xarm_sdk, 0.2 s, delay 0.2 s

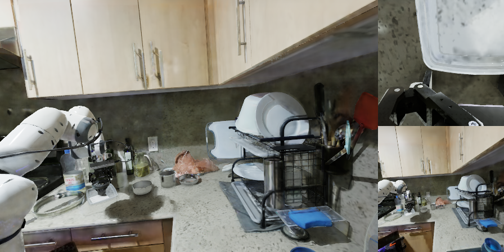R 435 588 2, 0 0 -100, -97 23 0, 83. Camera 83 -651 481, 68 73 -11, 72 -69 -7
arm.set_servo_cartesian([435.3, 587.6, 2.3, -180.0, -0.2, -103.2])
arm.set_gripper_position(812)

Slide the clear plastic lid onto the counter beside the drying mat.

arm.set_servo_cartesian([417.1, 540.7, 6.3, -180.2, 0.0, -97.0])
arm.set_gripper_position(816)
